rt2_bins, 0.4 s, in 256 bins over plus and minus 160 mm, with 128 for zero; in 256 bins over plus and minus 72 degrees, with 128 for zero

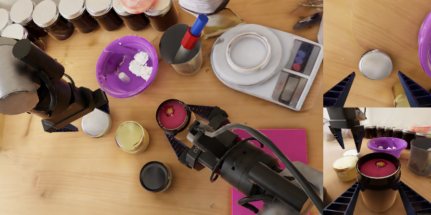R 329 -19 42, 52 83 -19, 85 -53 0, 72. L 327 196 39, 1 0 -100, 48 -88 0, 89. Camera 163 -205 740, 26 30 -92, 9 -95 -28

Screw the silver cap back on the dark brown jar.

0 128 128 128 128 128 128 178 128 128 112 128 128 128 44
